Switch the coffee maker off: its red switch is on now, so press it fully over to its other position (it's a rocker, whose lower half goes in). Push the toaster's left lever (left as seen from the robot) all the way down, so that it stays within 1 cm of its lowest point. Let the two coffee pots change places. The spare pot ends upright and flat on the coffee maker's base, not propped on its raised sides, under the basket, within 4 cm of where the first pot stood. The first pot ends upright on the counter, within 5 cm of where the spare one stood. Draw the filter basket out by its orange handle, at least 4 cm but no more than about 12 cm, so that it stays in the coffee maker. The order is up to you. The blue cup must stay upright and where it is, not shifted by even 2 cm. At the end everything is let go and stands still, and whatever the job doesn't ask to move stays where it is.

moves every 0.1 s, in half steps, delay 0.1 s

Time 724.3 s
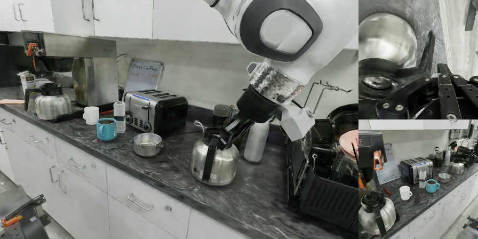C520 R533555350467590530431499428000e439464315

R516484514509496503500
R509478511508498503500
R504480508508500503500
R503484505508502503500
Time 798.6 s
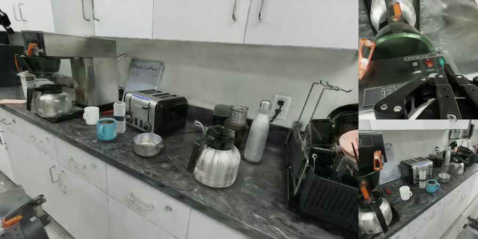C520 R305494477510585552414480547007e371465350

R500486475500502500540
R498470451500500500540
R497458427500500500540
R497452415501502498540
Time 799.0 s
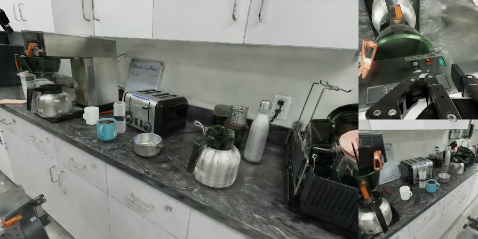C520 R304491473509585552414480547033e371463348

R501452410501502498540
R504466425501502498540
R507480443501504498532
R509496467501504498522
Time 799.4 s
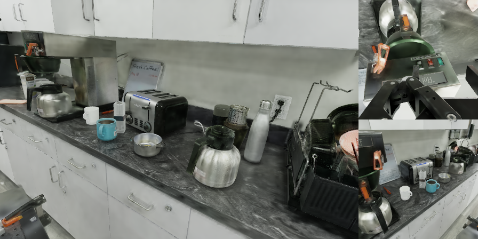C520 R302482462509585552414480546071e372458340

R508508484500504500513
R506512494
R504512499
R503510499
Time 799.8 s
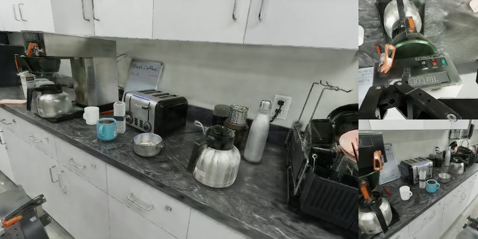C520 R303482459510585552414482547088e373456337

R500508500
R498504499
hold
hold
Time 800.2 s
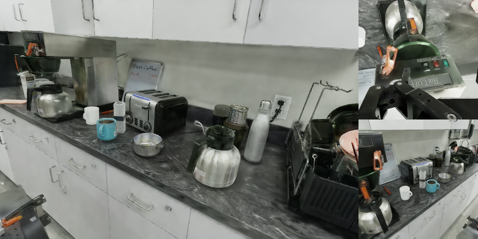C520 R304483458510585551414482548088e373456336

hold
hold
hold
hold
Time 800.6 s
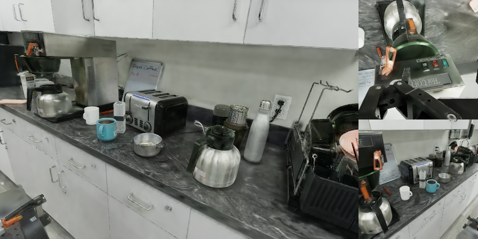C520 R304483458509585552415480548088e373456336

hold
hold
hold
hold
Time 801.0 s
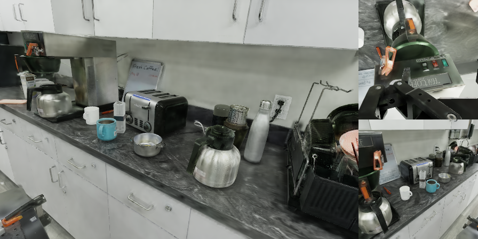C520 R303483458509585552415480548088e373456336

hold
hold
hold
hold
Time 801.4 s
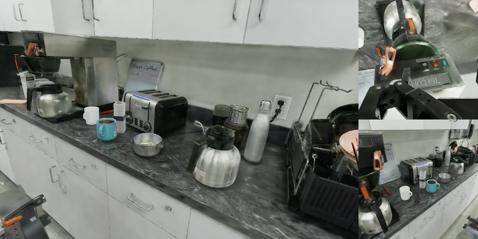C520 R303483458509585552415480548088e373456336

hold
hold
hold
hold
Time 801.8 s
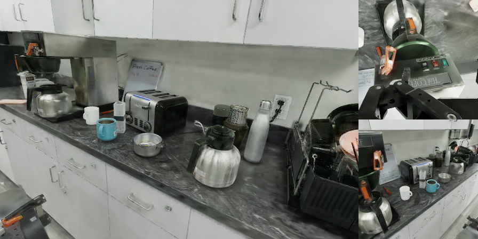C520 R304483458510585552415480548088e373456336

done
